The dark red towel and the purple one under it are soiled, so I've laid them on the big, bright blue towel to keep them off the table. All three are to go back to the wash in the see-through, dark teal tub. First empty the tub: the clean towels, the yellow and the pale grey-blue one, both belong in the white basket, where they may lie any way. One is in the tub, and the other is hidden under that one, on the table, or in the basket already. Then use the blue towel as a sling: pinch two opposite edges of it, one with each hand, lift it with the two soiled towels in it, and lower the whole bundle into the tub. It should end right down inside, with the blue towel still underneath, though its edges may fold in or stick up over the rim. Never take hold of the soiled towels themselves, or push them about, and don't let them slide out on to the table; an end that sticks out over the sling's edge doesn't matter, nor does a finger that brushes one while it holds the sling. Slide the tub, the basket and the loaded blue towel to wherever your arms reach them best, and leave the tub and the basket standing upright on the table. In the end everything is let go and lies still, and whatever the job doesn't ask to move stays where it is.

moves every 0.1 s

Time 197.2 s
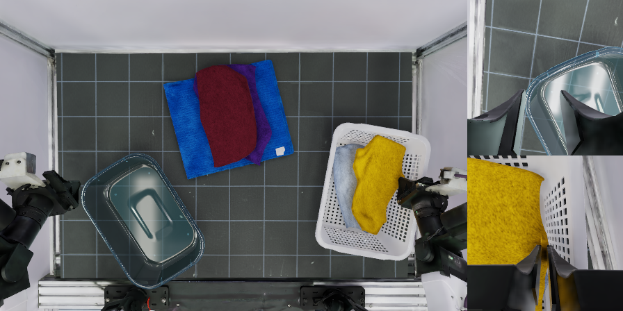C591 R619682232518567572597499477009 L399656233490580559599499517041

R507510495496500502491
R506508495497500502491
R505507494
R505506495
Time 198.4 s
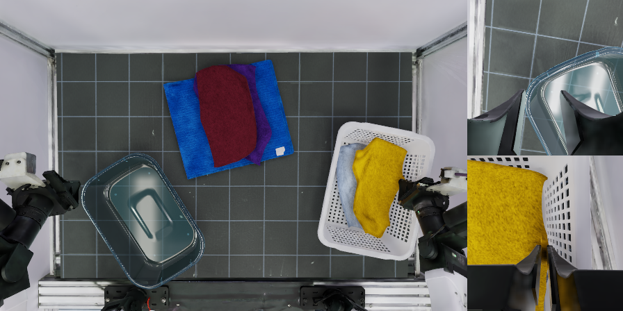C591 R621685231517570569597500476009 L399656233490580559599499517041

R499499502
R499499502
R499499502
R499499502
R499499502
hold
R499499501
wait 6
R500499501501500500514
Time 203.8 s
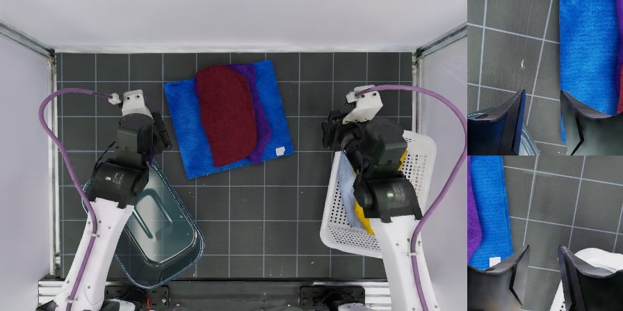C591 R559665272489570571599500517038 L447677265489583555598499521042

R465513522495497499500 L520533508
R468516520495497499500 L516532511
R468520518494498499500 L516533512
R471521515494498499500 L516532511
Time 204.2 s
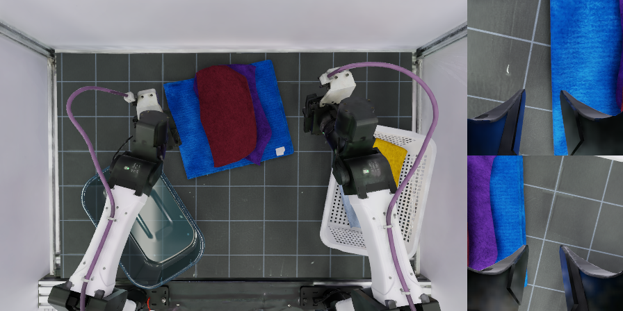C591 R548668281484570570597500522040 L451686267488583554598499522042

R474529512494499499500 L513525507
R476536509494500499500 L509518502
R483532504495501498500 L505511500
R486532504496502499500 L504508499
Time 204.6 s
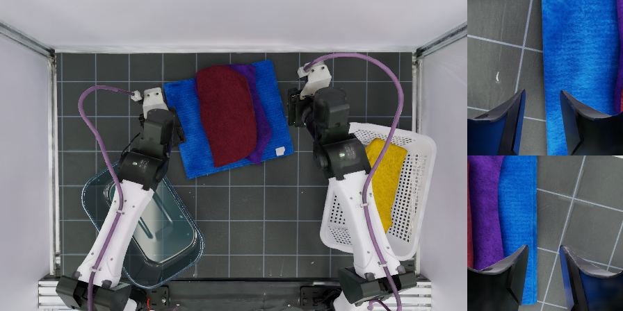C591 R540678285483573566597500525040 L453689269489583555597499522042

R489528504498502499500 L504509497
R490524507 L504509497
R493518506 L503509496
R493519504 L503508496
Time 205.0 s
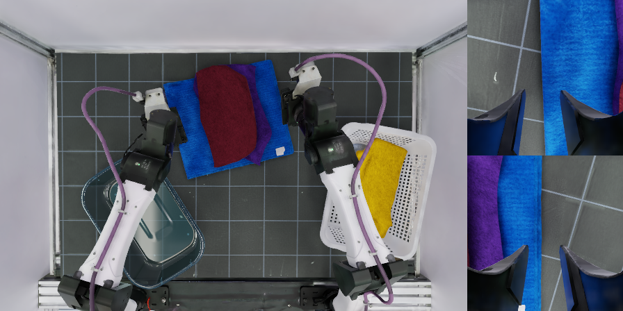C591 R538683286483573566597500525040 L454690269488582555597499523042

R493519502 L501507497
R494519502 L499504499
R494520500
R495521499498502499500
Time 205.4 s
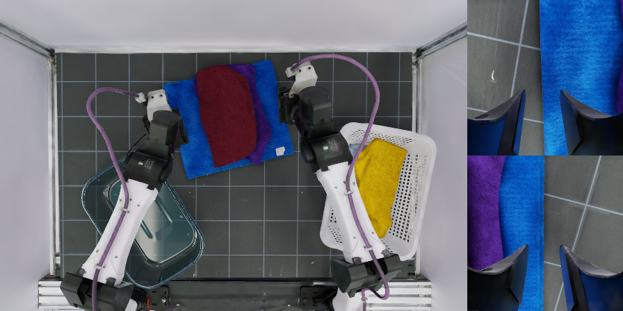C591 R536685288482572567597500525040 L454692268487583554597500523042

R496521498498502499500
R496523497497502499500
R496524496497502499500
R497523496496502498500
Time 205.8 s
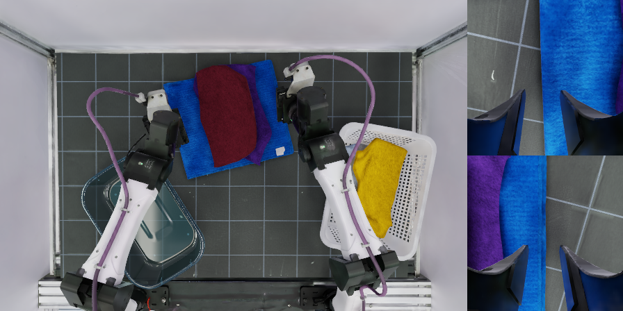C591 R535687289482571568597500525040 L454692268487583554597500523042

R498520495496502498500
R499516495496502498500
R499512495497502499500
R499510496497502499500
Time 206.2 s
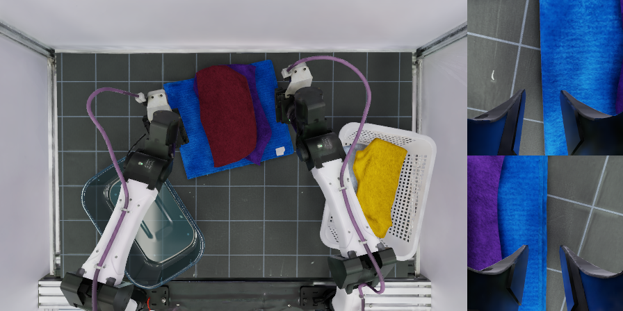C591 R535689289483572567597500525040 L454692268487583554597500523042

R499510496497502499500
R499510496497502499500
R500508496
R501505497
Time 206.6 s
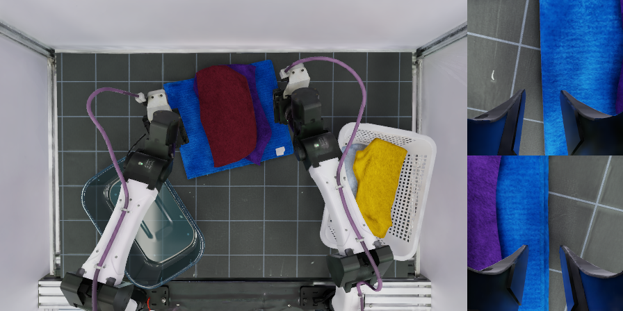C591 R535692288484573566597500524040 L454692268487583554597500523042

R502501497
R502500498
R501500498
hold
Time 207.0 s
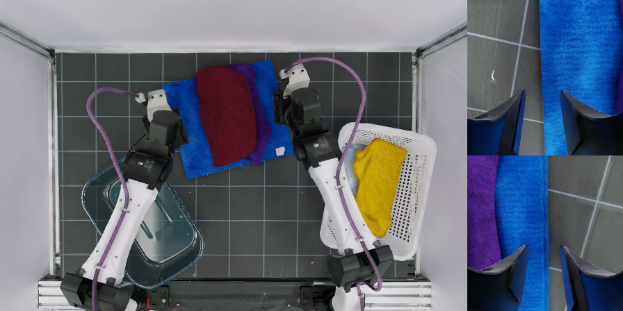C591 R535692288485574566597500523040 L454692268487583554597500523042

hold
hold
R501498501
R500498501
R500498501
R500498501
R500498501
R500498501
R500498501
R500498501
R500498501
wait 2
R501503501 L501504500
R501508501 L501509500
R502516501 L501517500
R502525501 L500525500
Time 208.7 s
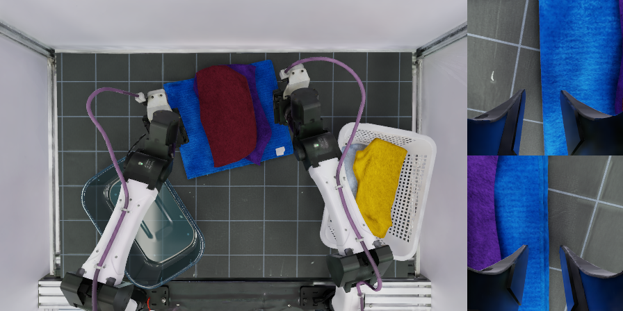C591 R535693288485574566597500523040 L454692269487582555597500523042

R502530501 L500531499
R502531500 L499534497
R501528501 L500531497
R500526500 L500526498
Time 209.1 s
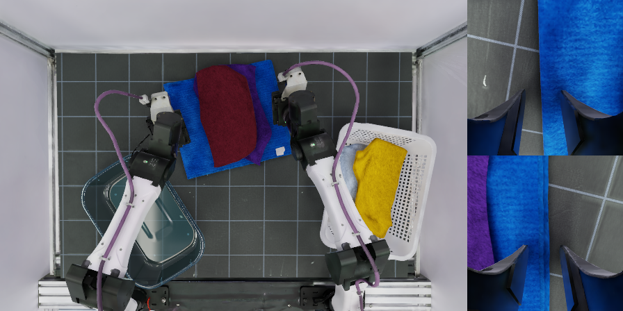C591 R535698287485574565597500523040 L454698268487583555597500523042

R500520500501499500492 L500519499499500500490
R500518500501499500492 L500516499499500500490
R502517499500500500493 L499516498499500501492
R503516499 L498517496
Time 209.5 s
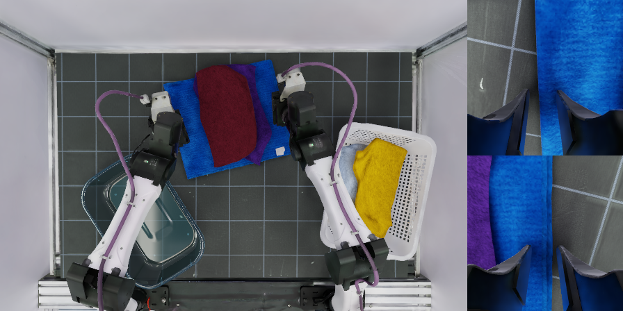C591 R534699287483573566597500524033 L455698269488582555597499523033

R503516499 L498516496
R504516499 L498516496
R504515499500500499489 L498515496498499501488
R504515499499500499489 L497515496498499501488
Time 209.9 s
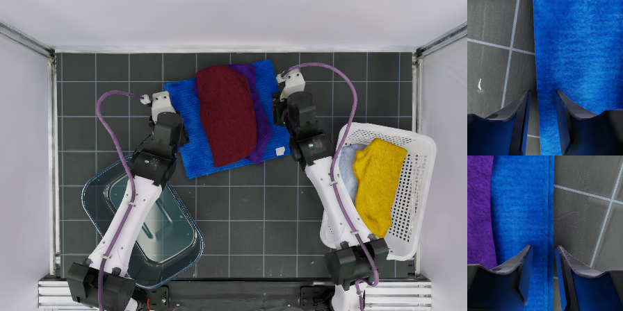C591 R533699287482573566597501525026 L456698269489582556598498522026

R505515499499501498492 L497515496498499501491
R508515500499502498500 L495515494497499502500
R508515500499502498500 L495514494497499502500
R508515500499502498500 L495514494497499502500
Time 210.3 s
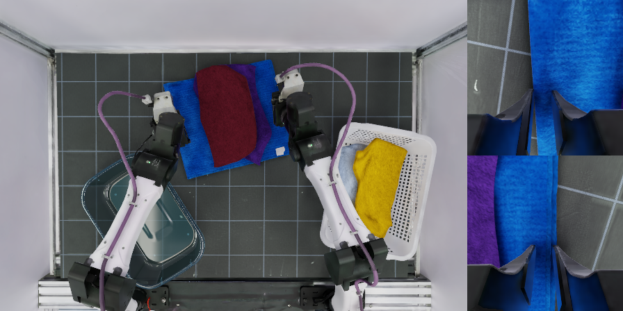C591 R533699287482573566597501526022 L456699269489582557598498522021

R508515500499502498488 L495514494497499502489
R508515500499502498488 L495514494497499502489
R508515500499502498489 L494514494497499502491
R505517498499501498495 L494514494497499502493
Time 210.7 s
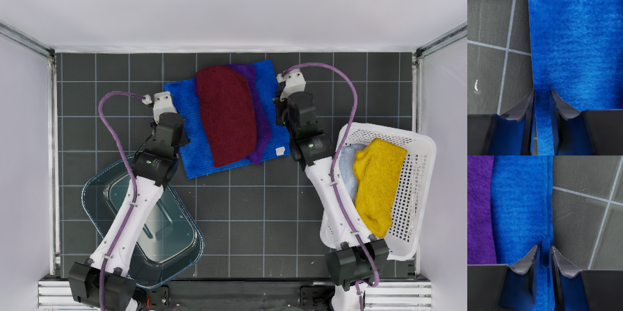C591 R534699288483573567597500524013 L456699270488581557598498522016

R504517498 L495514494497499501494
R504517498 L495514494497499501495
R504516498 L496514494497499501505
R504516498498500499487 L496514494497499501490
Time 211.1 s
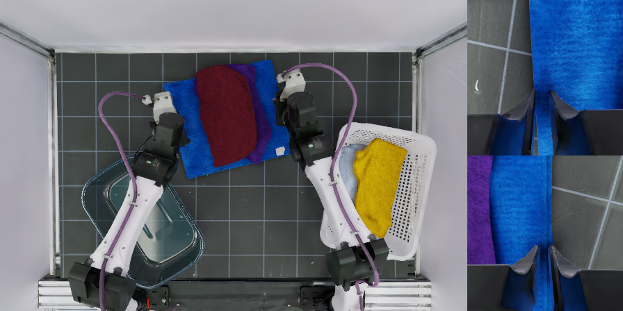C591 R534699288484572567597500524011 L456699269488581557597499522015

R504516498498500499487 L496513494497499501490
R503517498498500499491 L496514494496499501486
R503517497498499499492 L498515495496500500491
R502516497498499499492 L499515495496500500491
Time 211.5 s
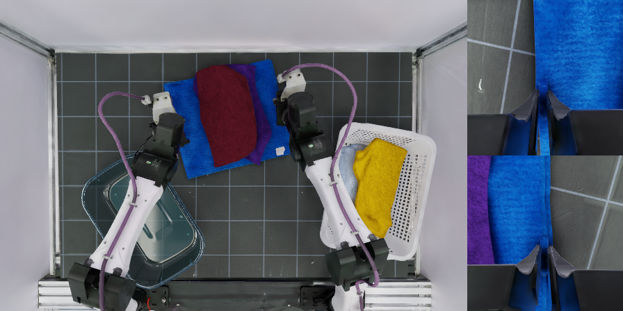C591 R534699288484572567597500523009 L455698269487581557597500523009

R502515497 L499514495496500500491
R502515497 L499514495496500500491
R502515497 L498514495496500500491
R502515497 L498514495496500500491
R502514497 L499514495496500500491
R501511497 L500511495496500500491
R499507497 L501507495496500500491
R497500496 L504500496496500500491
R494493495 L507493497497500500491
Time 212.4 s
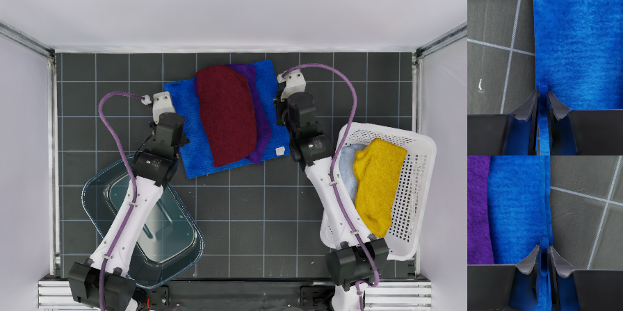C591 R534699288484572567597500523009 L455698269487581556597500523009

R491486494 L509486497497500499491
R491478494 L511479498
R487471491497500501492 L515470498499500497491
R484464490498500502492 L520463497500500496491
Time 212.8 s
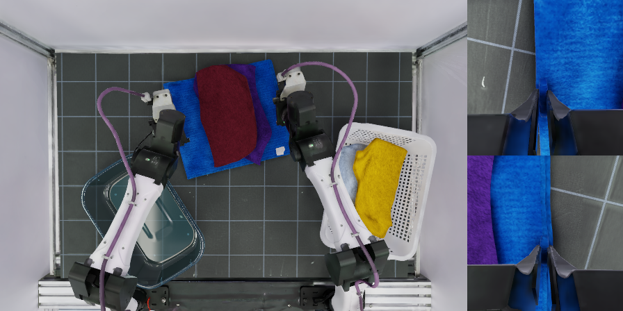C591 R534697288485573567597499523009 L456696270486583554597501523009

R480459487497500505492 L524459497501500494491
R476452484498499506492 L528456495501500493491
R473446482498499508492 L531453494502501491491
R470441479498498509492 L533451493502501490491
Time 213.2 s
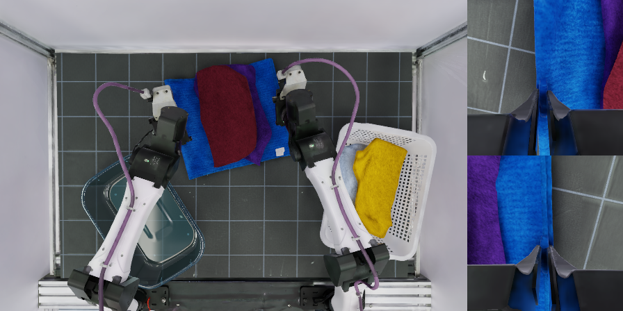C591 R533693287486574565598500521009 L459688270487583555597500524009

R471444480499498509492 L528461492502501491491
R473450482499497508492 L523468491501501492491
R477459483499497507492 L517476490500500493491
R482467485498497506492 L514478490500500494491
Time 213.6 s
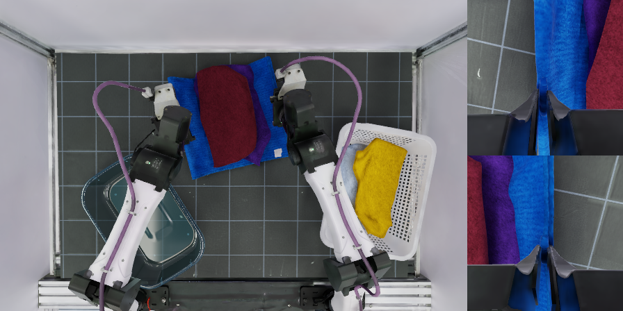C591 R530687286484573566598503520009 L462685271488582556597497524009

R484470486498497505492 L514478490500501494491
R484470486499497505492 L514478491500501494491
R486472487499497505492 L514479492500501495491
R490478489499498503492 L512481494501502496491
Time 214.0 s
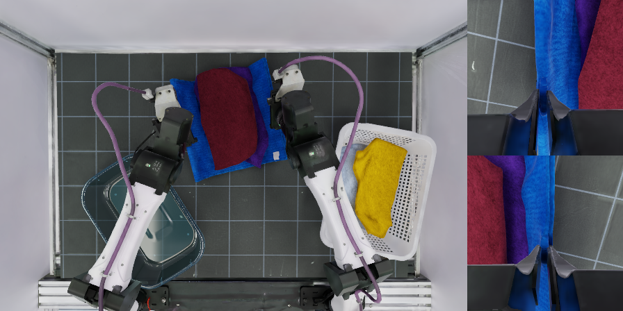C591 R525681283479574564597508523009 L465682268492583555597493524009

R498488495 L506487497
R507498502 L497493500
R510503506 L492499503
R509503506502502498492 L491502504
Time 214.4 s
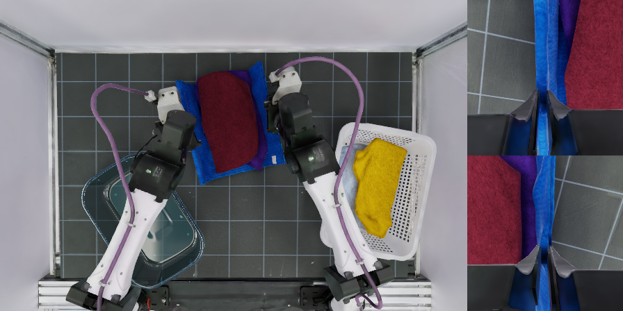C591 R523679281477574563597510524009 L468679267495583555597490523009

R507503506 L492503504
R506503506 L494502504
R506503506 L494502504
R505503505 L494502504
R505503505 L494502504
R503503504 L495502503
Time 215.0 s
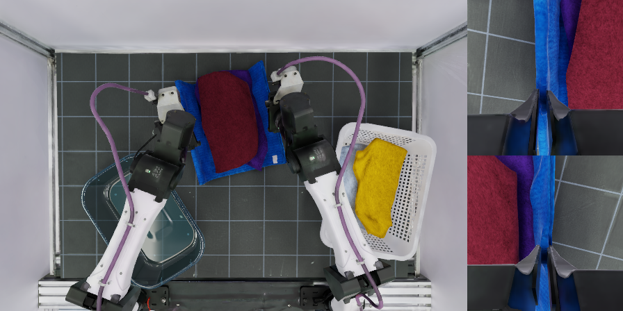C591 R524679281478574563597509523009 L467679267495583555597491522009

R502503504 L496502503
R500501503 L498502503
R499500502 L499502502
L500502502
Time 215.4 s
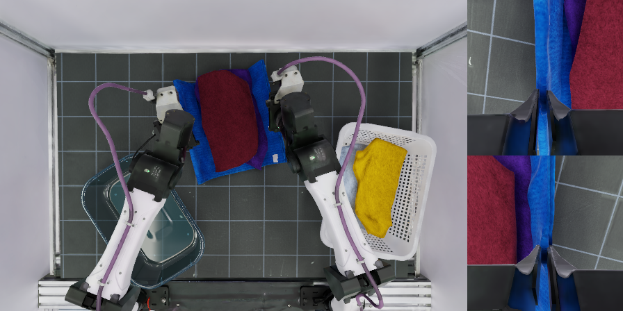C591 R525679282479574564597508523009 L466678267494583556597492522009

L500503502
L501502501
L501503501
L500503500
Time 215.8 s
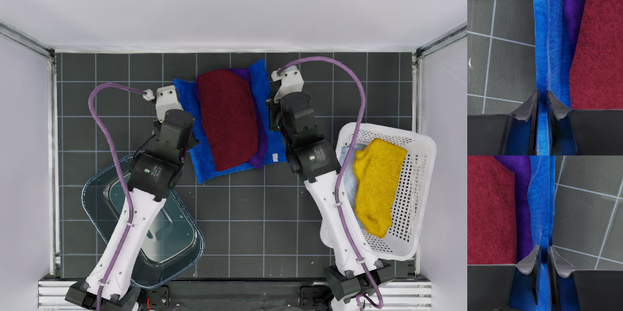C591 R525679282478573565597508523009 L466678268494583556597492522009

L500503500
R498495496499500501492 L503495498500499498491
R496488493499500503492 L507487496500499497491
R492473487498500506491 L513473492501500494491
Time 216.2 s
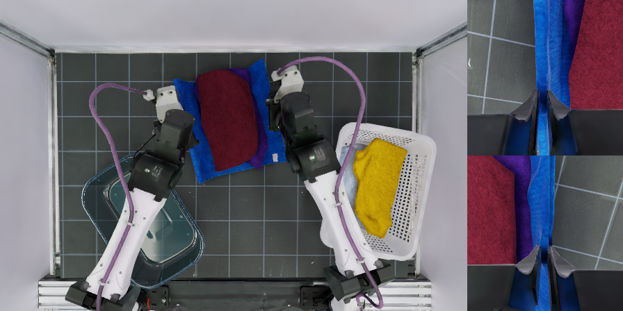C591 R525679282478573565597508523009 L466679268494582556597492523009

R489459481497499509491 L518459489502500491491
R488443474496499514492 L522443484503500486491
R487429470496499517491 L524430480504500482491
R488421467495499520492 L526420477506500479491
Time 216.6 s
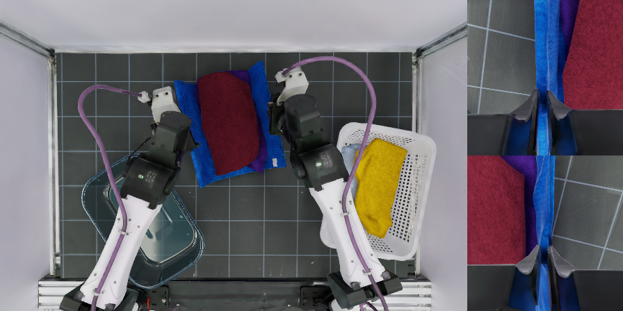C591 R523670278473573563596516522009 L468671265499583556596484524009

R491435474496499516491 L523432482506501483491
R493439473495499517491 L524435481506501482491
R488446467493499517492 L519441474505501482491
R481445459492498519492 L514441465504500481491
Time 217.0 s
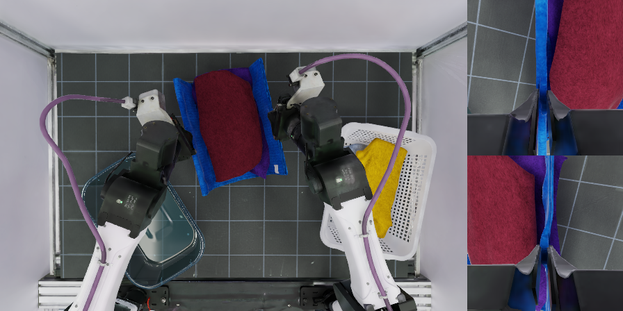C591 R521657274464570562593529521009 L471656261510579560592471524009

R471449454493496517492 L502448458504499483491
R463453452495494515492 L492456455504498485491
R461464455496494512492 L488470459503498488491
R456479456496493509491 L483481463501498490491
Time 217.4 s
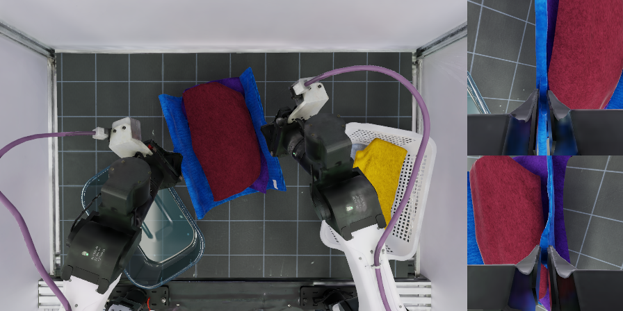C591 R515646264456567559589539523009 L466645249514576564588461526009

R457487460496494508492 L482487465501498491491
R460489464496494507492 L481489466501498491491
R460485466498495508491 L480486466503497491491
R460480466499495508492 L480481468505497491491
